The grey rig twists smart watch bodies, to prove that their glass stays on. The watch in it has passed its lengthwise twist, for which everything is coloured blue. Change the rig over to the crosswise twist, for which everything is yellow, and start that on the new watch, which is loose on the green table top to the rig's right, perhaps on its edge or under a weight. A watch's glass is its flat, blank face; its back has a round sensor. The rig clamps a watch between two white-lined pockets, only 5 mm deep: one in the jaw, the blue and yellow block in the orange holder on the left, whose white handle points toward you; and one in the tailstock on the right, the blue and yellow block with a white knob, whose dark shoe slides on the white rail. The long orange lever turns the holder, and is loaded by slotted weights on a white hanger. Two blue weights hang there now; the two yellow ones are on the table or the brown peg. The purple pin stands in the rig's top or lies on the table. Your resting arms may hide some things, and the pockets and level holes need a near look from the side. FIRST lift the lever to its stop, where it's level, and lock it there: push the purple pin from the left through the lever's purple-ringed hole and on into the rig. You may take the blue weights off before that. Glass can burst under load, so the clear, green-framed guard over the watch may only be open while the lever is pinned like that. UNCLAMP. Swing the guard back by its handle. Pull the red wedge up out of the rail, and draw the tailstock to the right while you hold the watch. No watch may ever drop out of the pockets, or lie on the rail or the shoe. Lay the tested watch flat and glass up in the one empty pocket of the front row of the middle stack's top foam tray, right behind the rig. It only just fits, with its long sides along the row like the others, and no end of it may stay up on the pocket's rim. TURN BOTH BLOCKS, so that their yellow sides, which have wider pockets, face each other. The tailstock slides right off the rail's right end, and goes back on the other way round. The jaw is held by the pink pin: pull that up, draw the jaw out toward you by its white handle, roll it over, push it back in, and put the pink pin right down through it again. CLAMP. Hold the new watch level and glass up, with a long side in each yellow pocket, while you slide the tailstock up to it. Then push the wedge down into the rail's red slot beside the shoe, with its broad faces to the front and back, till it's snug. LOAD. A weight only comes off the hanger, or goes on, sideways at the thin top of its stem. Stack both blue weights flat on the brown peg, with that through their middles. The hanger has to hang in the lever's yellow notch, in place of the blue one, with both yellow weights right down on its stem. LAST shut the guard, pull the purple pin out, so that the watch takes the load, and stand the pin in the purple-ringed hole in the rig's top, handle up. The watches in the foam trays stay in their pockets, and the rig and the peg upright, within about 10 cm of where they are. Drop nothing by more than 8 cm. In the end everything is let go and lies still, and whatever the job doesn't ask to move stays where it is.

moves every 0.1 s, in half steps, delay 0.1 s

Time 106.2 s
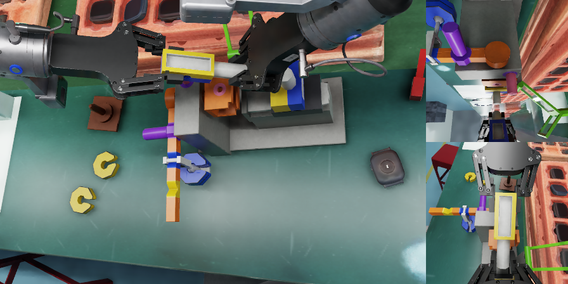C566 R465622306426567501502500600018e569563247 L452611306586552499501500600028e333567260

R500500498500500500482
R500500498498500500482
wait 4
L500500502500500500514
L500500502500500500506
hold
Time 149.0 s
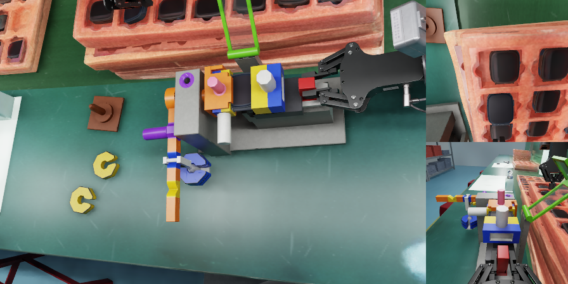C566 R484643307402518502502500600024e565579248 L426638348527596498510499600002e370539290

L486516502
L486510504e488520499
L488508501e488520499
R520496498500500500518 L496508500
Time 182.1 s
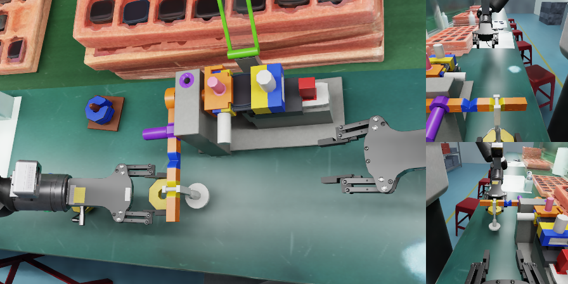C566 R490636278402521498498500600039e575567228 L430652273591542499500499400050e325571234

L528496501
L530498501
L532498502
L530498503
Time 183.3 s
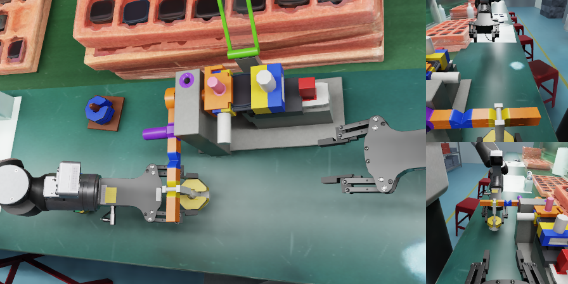C566 R490636278402521498498500600039e575567228 L439660273590543499499500400050e328580236

L500510498
L500502498
hold
L500502500500500500514
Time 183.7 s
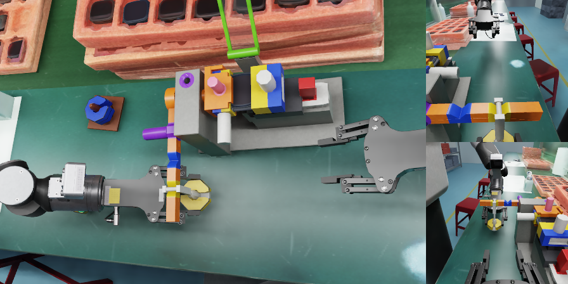C566 R490636278402521498498500600039e575567228 L439661273590543499499500400051e329581236

L500502500500500500509
L500502500500500500506
L498504500
hold
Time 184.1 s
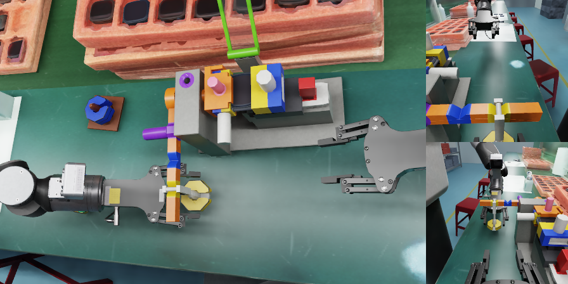C566 R490636278402521498498500600039e575567228 L439661273590543499499500400059e328581236

hold
L478490501500500500506
L458480501500500500506
L434482503500502502506
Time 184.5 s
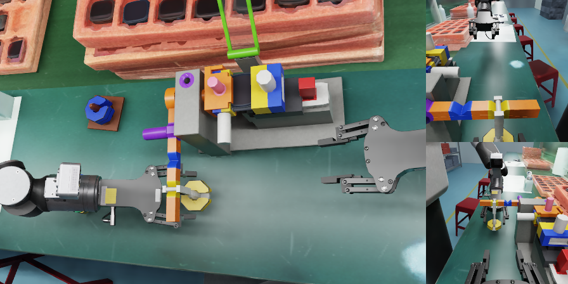C566 R490636278402521498498500600039e575567228 L435659273591542499499500400064e327578236

L424484503
L398508510500504504500
L380526510501508506500
L383528513501508506500
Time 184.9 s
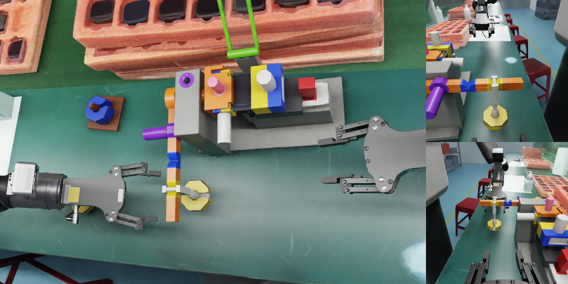C566 R490636278402521498498500600039e575567228 L416659273590543494494499400066e325571234

L395518512501506506500
L394512510502506504500
L388512511502506504500
L393512512501506506500
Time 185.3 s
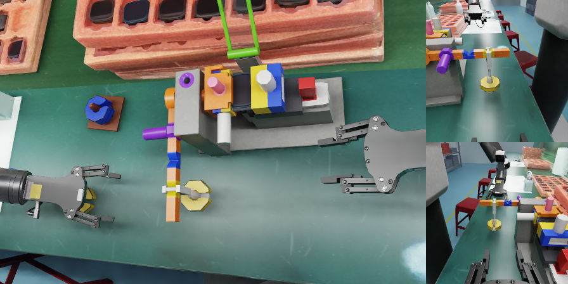C566 R490636278402521498498500600039e575567228 L392662274589545488487499401066e325570234

L401510511500506504500
L433506510
L459506509502500504500
L448504506502504502500
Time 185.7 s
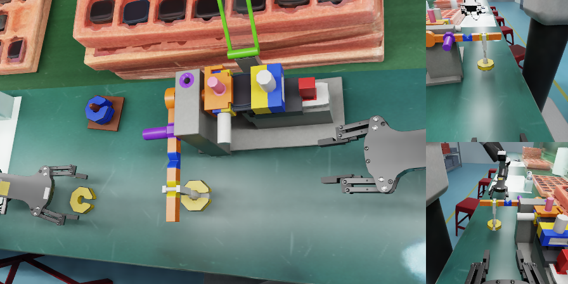C566 R490636278402521498498500600039e575567228 L380663274588546486485499401066e325571235

L424504507502506502500e506526503
L431508510e506508521
L451506508500500502500
L472504501
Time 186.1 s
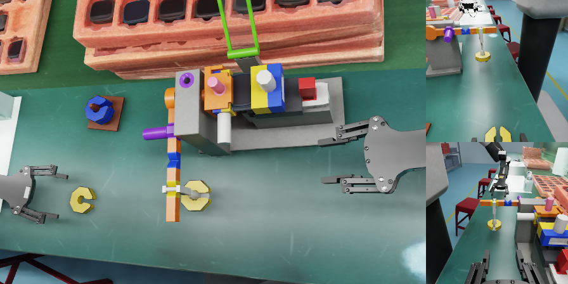C566 R490636278402521498498500600039e575567228 L368664274587546484483500402066e326572238

L487498506
L496498504
L498500504
Le499504490
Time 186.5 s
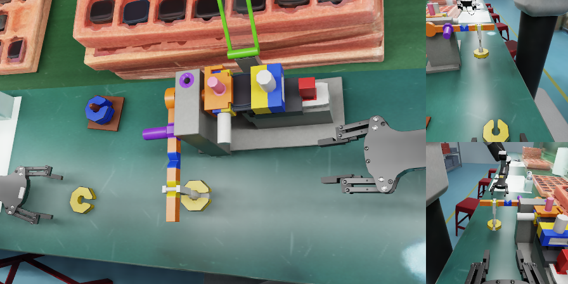C566 R490636278402521498498500600039e575567228 L366664275587547484482499402066e327570242

Le498504486
Le496504486
Le498504486
Le496504486
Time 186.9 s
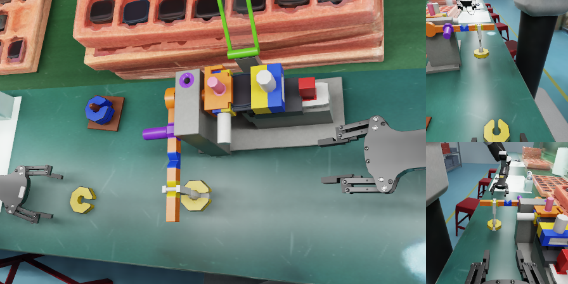C566 R490636278402521498498500600039e575567228 L366664275587547484482499402066e327570242

Le496504486
Le496504486
Le496504486
L510508499
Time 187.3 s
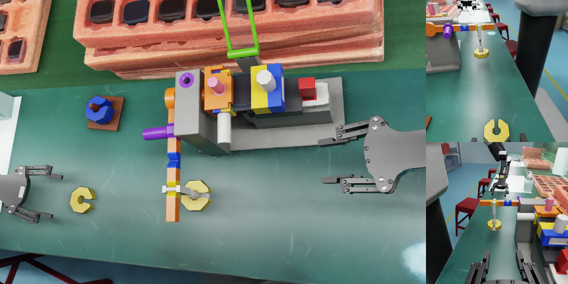C566 R490636278402521498498500600039e575567228 L366664275587547484482500402066e327571243

L522518498
L537532492500498498500
L547542489
L539532486
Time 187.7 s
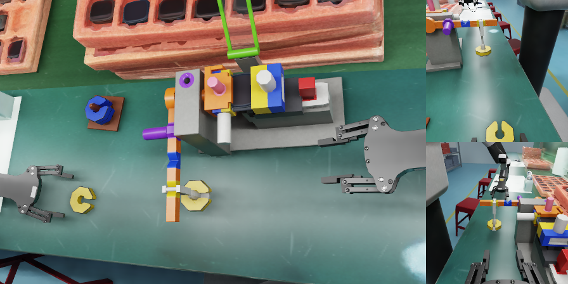C566 R490636278402521498498500600039e575567228 L372670275587547485483501401066e328573244

L525520491
L511510495500500500464
L504504496500500500464
L500500496500498500477
